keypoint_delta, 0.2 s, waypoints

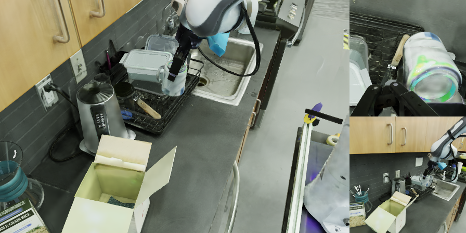R -1 513 733, -31 95 6, -25 -2 -97, 72. Camera 801, 0 69 72, 100 0 0

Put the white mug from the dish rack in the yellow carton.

R473490433476493469495496547
